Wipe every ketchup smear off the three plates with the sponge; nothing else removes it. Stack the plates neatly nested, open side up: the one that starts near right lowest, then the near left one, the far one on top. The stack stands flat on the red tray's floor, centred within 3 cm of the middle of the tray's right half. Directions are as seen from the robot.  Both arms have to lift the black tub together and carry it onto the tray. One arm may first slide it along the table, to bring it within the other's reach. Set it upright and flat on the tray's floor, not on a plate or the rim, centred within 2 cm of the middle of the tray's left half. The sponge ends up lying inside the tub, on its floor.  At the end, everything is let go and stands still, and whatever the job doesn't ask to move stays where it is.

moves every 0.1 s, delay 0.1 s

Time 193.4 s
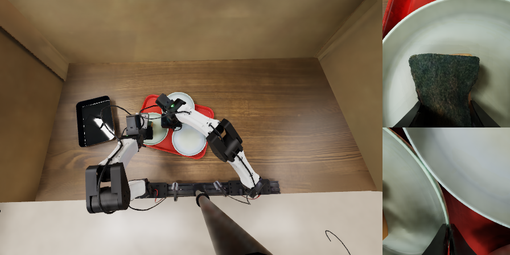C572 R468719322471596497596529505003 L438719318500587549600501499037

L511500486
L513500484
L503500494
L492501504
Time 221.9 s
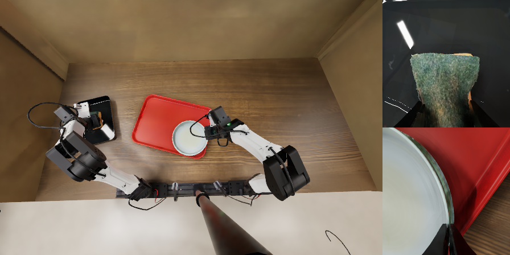C572 R519713310467593517593529522002 L368716330484585549596502528037

L504511496497500498500
L502505498
L501502499
L501502499
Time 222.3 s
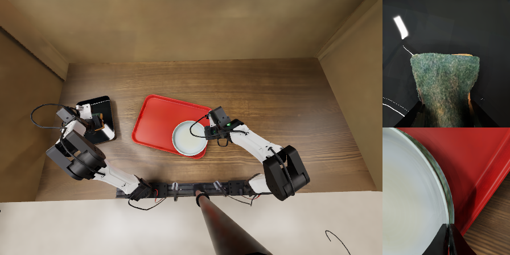C572 R519714310467593517593529521002 L369719329486587547596500528037

L501502499
L501502499
hold
R502501508 L501501499500500500534
R504502516 L500501499500500500534
R505501524 L500501500500500500518
R507496532
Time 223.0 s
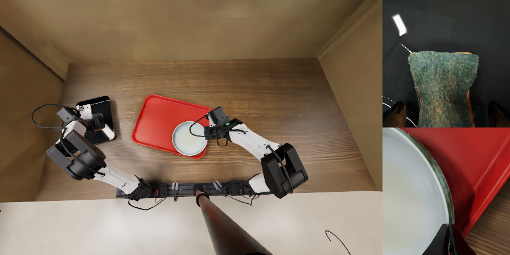C572 R519715310467593515593529521002 L369720329487587547596500528069

R509494535503500500500 L500494500
R509494535 L500489499
R509494530 L500474497
R508494527 L498457497
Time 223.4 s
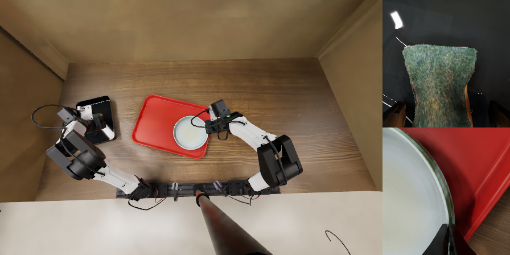C572 R520716319466593515593530520002 L371721327489589545596498528070

R507493521 L493450502504500505500
R505494517 L475444511509500506495
R505494513 L463449513511500504495
R505494511502500500522 L455462513512500500492
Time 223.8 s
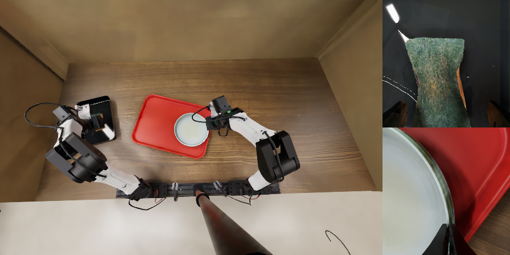C572 R521716322466593515593530521002 L372715325491590542596496528068

R505494511502501500522 L455478516512501497492
R504494511502500500512 L460493516511502494492
R503494510 L464495516510502493492
R503494508 L474489514510503496492
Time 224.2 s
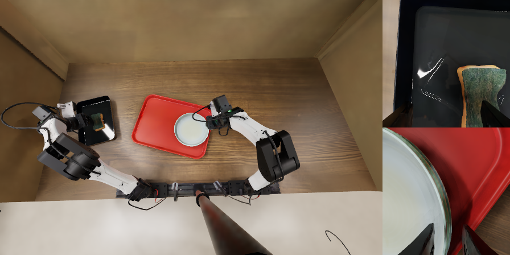C572 R522716324466593516593530520023 L356710328493587548595490531056

R504487505 L476485514510503498492
R504482503 L479485513509503498492
R503481504 L480488512509502498492
R501478505503500501500 L485490509508501499492
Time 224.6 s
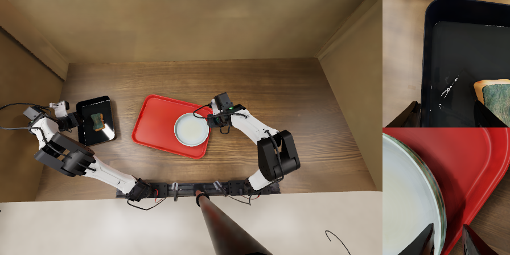C572 R523713324468594514593529520023 L349709330497585552594484530044

R501477504503500501500 L489489508507501499492
R501476505504500502500 L490487508506502500495
R501477505505500502500 L490487508506502500500
R501479504504500502500 L490488506506501500500
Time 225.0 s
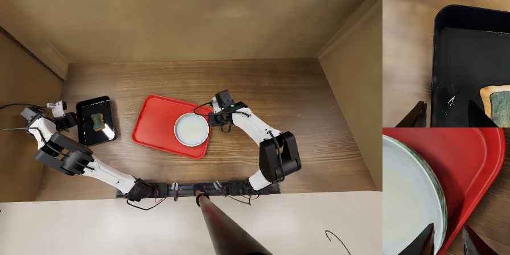C572 R524710325468594514594529520023 L347710331499584554594482529035

R501480503504500502500 L490489505505501500500
R501480504504500502500 L490489505505501500500
R500481503503500502500 L491489506505501501500
R499483503503500502500 L492489505505501501500
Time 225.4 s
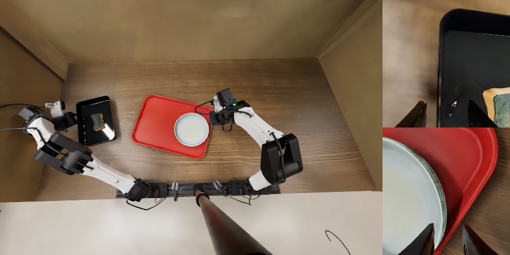C572 R525707325468594514594529520023 L345710331500584555594480529035

R498486502504500502500 L494489505505501501500
R498487502503500502500 L494489505505501501500
R499488501503500502500 L494489504505501501500
R498489501503500502500 L494489504505501501500
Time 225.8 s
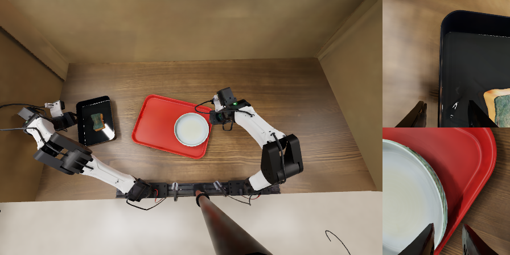C572 R525706326468594515594529520023 L345710332500583555594480529035

R498489501503500502500 L495491504504501501500
R499491501 L497494503
R499495500 L500498502
R499498500
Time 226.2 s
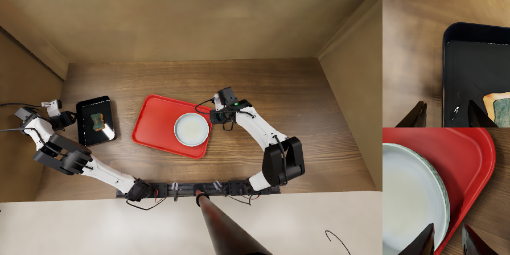C572 R525704326467593517593529521023 L343707333500581558594480528035

hold
hold
L497510506
L496517510
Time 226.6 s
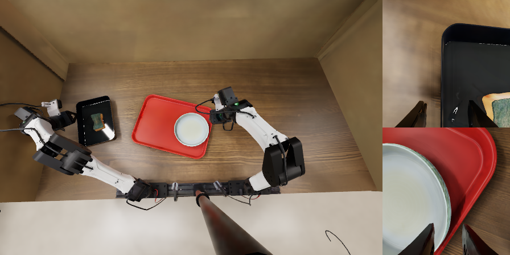C572 R525703326467593517593530521023 L343707333500581559594480527035

L496518511
L499515512
L499509513
L498506513
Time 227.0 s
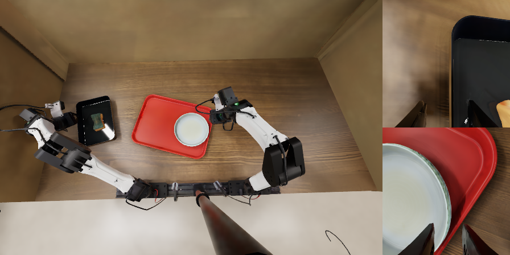C572 R525703326467593517593530521023 L342713334501581558594479528035

L501506513
L503504511
L503504510499499500495
L502504511500499501495
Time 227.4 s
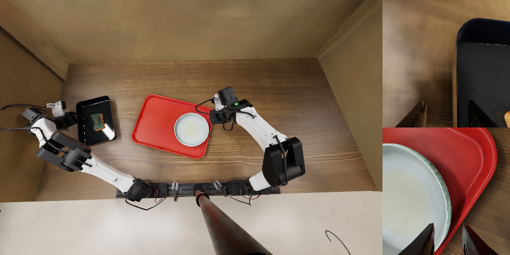C572 R525703326467593517593530521023 L341716336501581559594479527034

L501505512
L503507511
L504507509
L503503508499499500492
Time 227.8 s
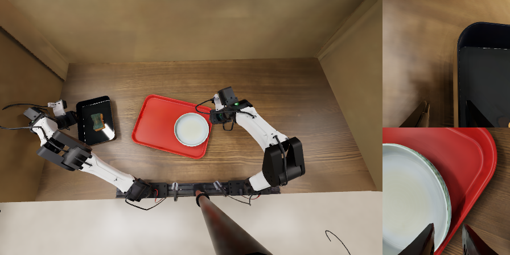C572 R525703326467593517593530521023 L341718338500580559594480527031

L502501506499499500492
L502500506499499500484
L502500505499499500487
L502500505498498500493
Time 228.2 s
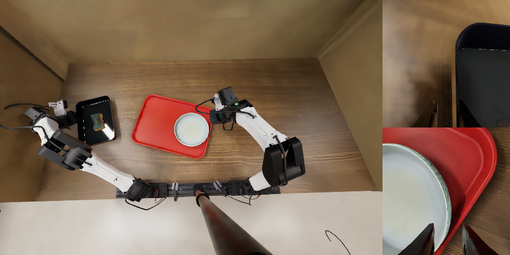C572 R525703326467593517593530521023 L341718338500580560594479527018

L501501503
hold
hold
L500501500499500500495
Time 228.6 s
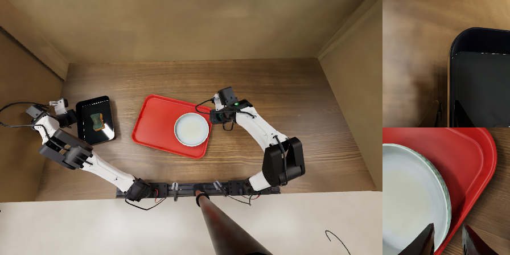C572 R525703326467593517593530521023 L342718340500581559594480528011

L499500499500500500495
L500500499500500500494
L499501498
L499501498
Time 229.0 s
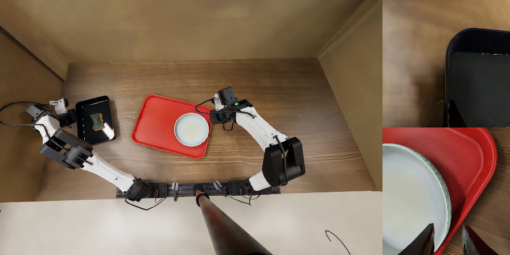C572 R525703326467593517593530521023 L342718340500581558594480528003

hold
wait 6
R489500497502499500500 L501496496499499503498
R479500494503497501500 L501492491498498507498
R467501490504496501500 L505492479498495506498
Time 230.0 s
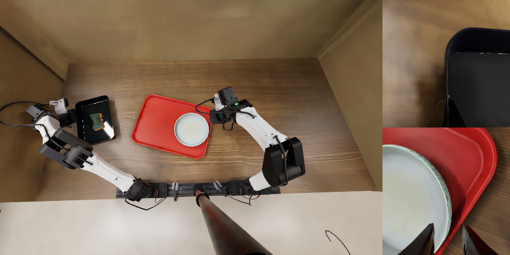C572 R525703326466593517593530521023 L341718340499581559594481528003

R461505484504495500500 L508493468497492504498
R460508482504496500500 L510493462496491502498
R463511480503497499500 L508493458497489502498
R465514478502498498500 L506493455497488502498
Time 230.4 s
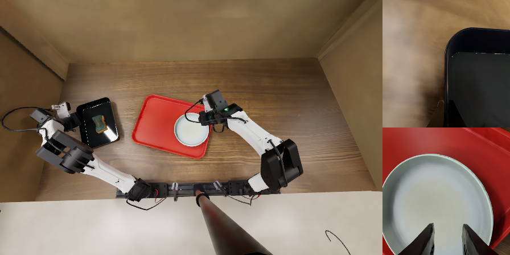C572 R509700325460589524589532532023 L345718333492581558592484536003

R465515478502498498500 L506493454497488502498
R465517479502498497500 L507493455497488502499
R467520479501498497500 L507493455497488502498
R466522481501498496500 L508492455497488502498
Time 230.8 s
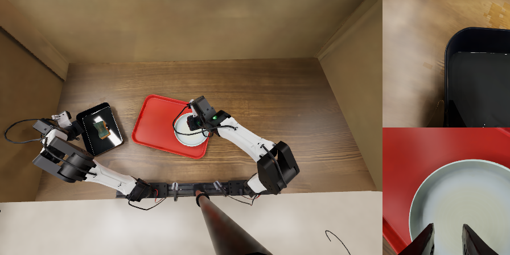C572 R495698320456585528586532539023 L349718321485581556587484547003

R466523482502498496500 L508492455498488503498
R463520484503497497505 L508492456498488503498
R461515487504497498505 L509492456498488503498
R460513489505498498500 L509492458498488503498
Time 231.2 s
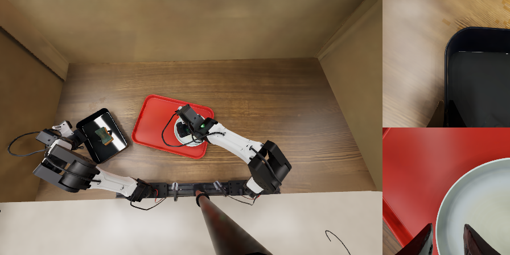C572 R483701314454584528584531545027 L353718309478582553580484558003

R459513489505498498500 L509492458498488503498
R460514488505497498500 L508496463501490500498
R460514488505497498500 L507500468503491498498
R460514488506497498500 L504500479503494498498
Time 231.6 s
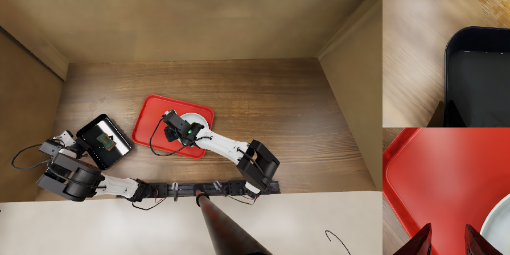C572 R469701310451581531580529552028 L356718298472582550572483567003

R459514488506497498500 L505500487502497498498
R459514488506497498500 L505500491
R459515488506497498500 L505500492
R459515487507497499500 L505500492
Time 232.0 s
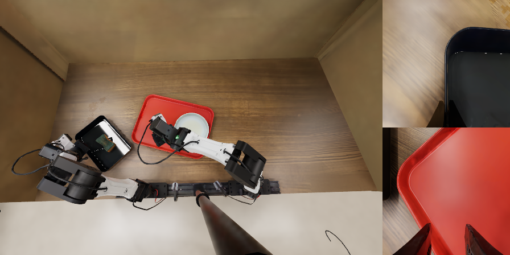C572 R457701307448579533577527557028 L356718295471581551570482569003

R460516487507497499500 L506500493
R460517486506497498500 L505500495
R460517487506497498500 L504500497
R474517490505498497500 L504499498
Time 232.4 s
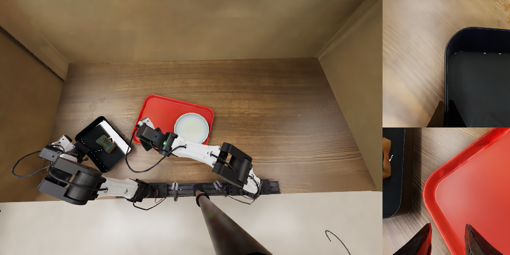C572 R441700303443574535573525564028 L356718294470581551569481570003

R478518491505498497505 L503499499
R478517492505498497505 L502499500
R477517491505498497500
R479519489504497496500
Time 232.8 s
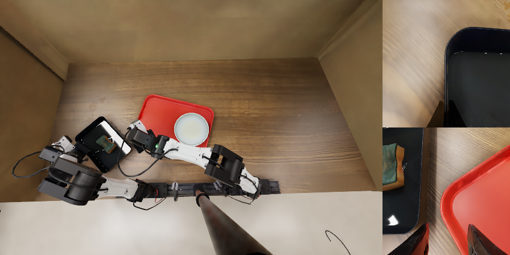C572 R432700301441572537571524566032 L357718293470581551569481570003

R484520490504498496500
R487520492504498495500
R490521492503498495500
R493521493503498495500
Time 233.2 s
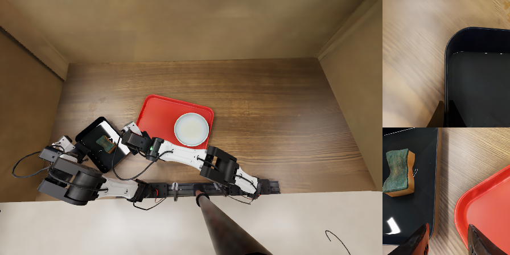C572 R427700300440570538570523568032 L357718293470581551569481570003

R494522492502499495500
R493522492502499495500
R491522491502498495500
R491522491503498495500
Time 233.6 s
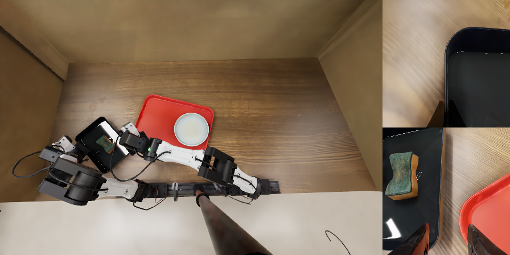C572 R425700300439569539569522569032 L357718293471581551569481570003

R495522492502498495500
R498522492502499495500
R499522493502499495500
R499522493501499495500
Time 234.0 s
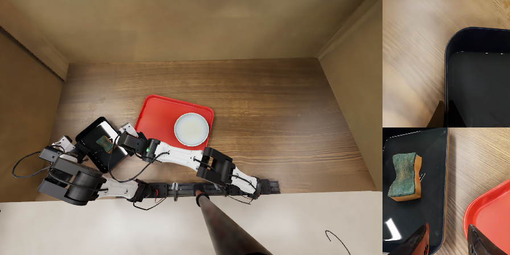C572 R423700299439569539568522570032 L357718293471581551569481570003

R499522493501499495500
R499522493501499495500
R499519494501499495500
R500511497501500497500
R500503500
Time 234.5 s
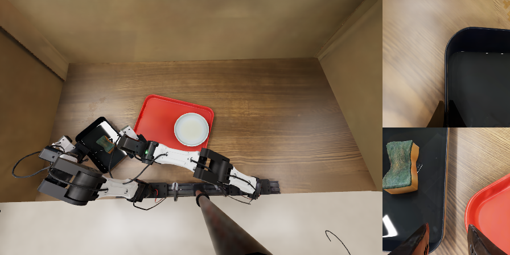C572 R423704297441571538568519570032 L357718293471581551569481570003

R500498501
R500498501
hold
hold
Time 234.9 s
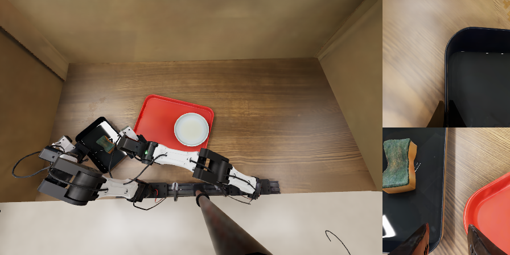C572 R423705297442571539569518570032 L357718293471581551569481570003

hold
R491507502
R483514505
R485516504
R489521504
R489518505
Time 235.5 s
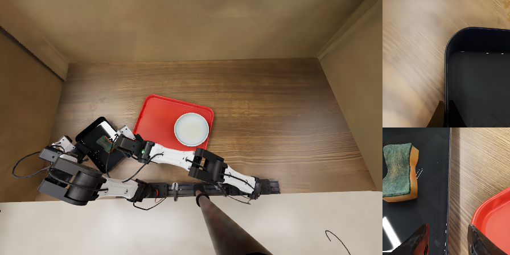C572 R418707299441570540569518570032 L357718293471581551569481570003

R488515506
R493513504
R495512504
R495510505
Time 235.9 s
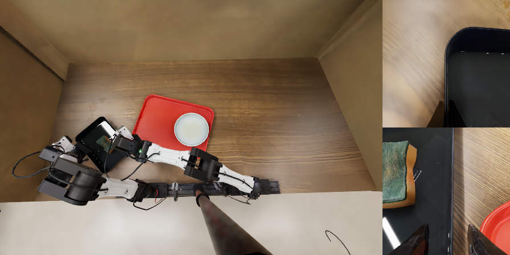C572 R414712300441571540569518570032 L357718293471581551569481570003

R495510506
R496511506
R498511505
R498510506
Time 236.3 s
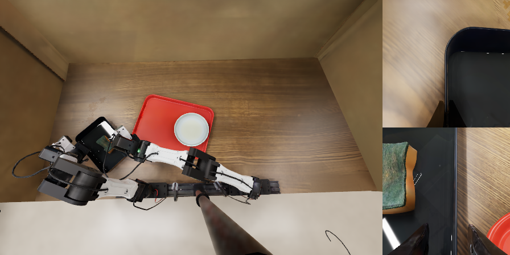C572 R412714301441570540569518570032 L357718293471581551569481570003

R498510507
R499508506499500499492
R501508504499500499492
R501506503499500500484
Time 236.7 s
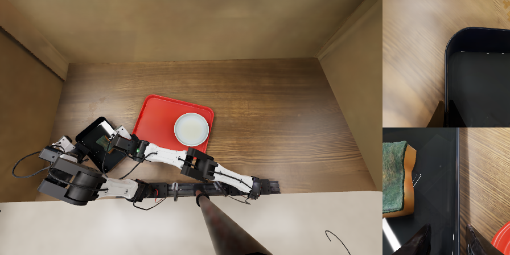C572 R411715301441571540569518571029 L357718293471581551569481570003

R501505503499500500485
R502505504499500500491
R501504503
R500504501
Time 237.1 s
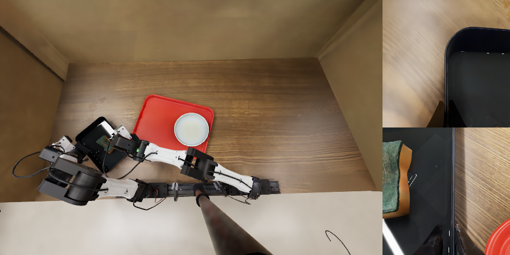C572 R411716302442571541570516570010 L357718293471581551569481570003

R500504500
R500504500
R500504500499499500495
R501504499499500499495
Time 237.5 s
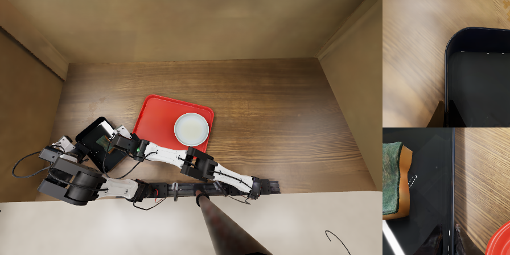C572 R411716303442571540569517570008 L357718293471581551569481570003

R500503498499499499494
R500502498
R500502498
R500501498
R500502498
R500501498
R500501498
hold
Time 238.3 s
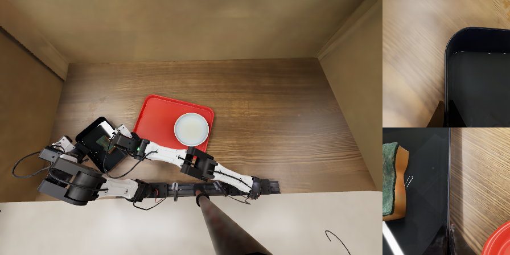C572 R411716303442571540569517570003 L357718293471581551569481570003

R500501498
R500501498
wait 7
R500490500 L500490500
R500480500 L500480500
R499471501 L499470501
R498463503502501502498 L497460504503501503498
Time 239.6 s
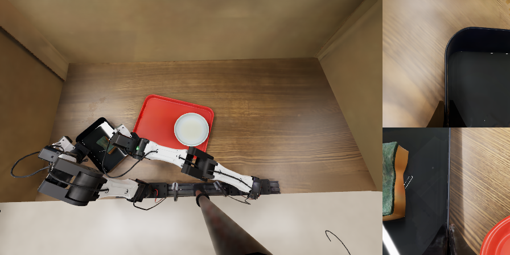C572 R412716303443573538569517570003 L358718292472583549568481571003

R498456505504501504498 L495453507505501504498
R499452507505502504498 L496450510506502504498
R508456508505506503498 L504455518506506503498
R515460509505510503498 L510460525507509503498
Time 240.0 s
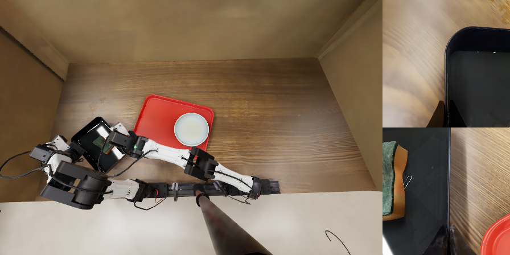C572 R412708302443574536568518571002 L358710290472585545567483572003

R524469510505514502498 L518469534507513503498
R530476510505517502498 L525476540507516503498
R531481510505518502498 L528480542507517503498
R531483509505518502498 L529481541507517503498
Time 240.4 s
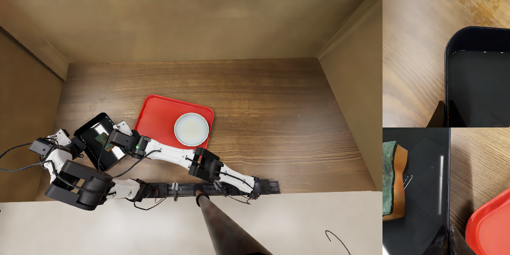C572 R418703303447574542575518563002 L364705297478585548574483565003

R531483508505518502498 L530482539507517502498
R531484507504518502498 L532483538506517502498
R531485507505518502498 L533483538506517502498
R531485506505518503498 L533483538507517502498
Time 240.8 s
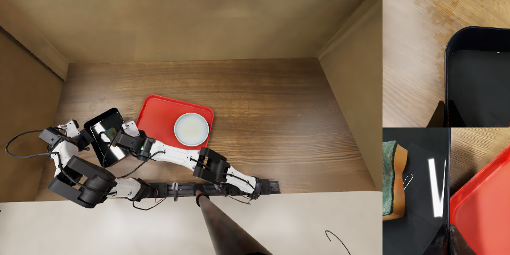C572 R428702304455574549584517551002 L373704307486585551583482553003

R530485506505518503498 L534483537507517502498
R529484506505518503498 L535483537507517501498
R529484506505518503498 L536483537507517501498
R529484506506518503498 L537483538507518501498
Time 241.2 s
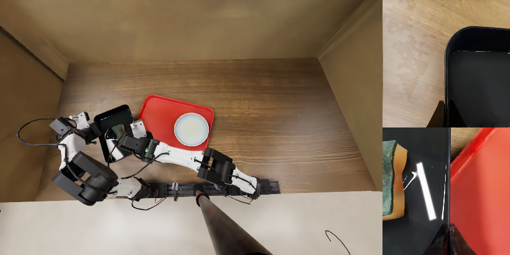C572 R435702305462574555590516540002 L381704314492585552589483542003

R529485507506518503498 L538483539507518500498
R529485507505518502498 L539484538507518500498
R529487507505518502498 L541487538506518499498
R529489508505518502498 L542490537505518498498
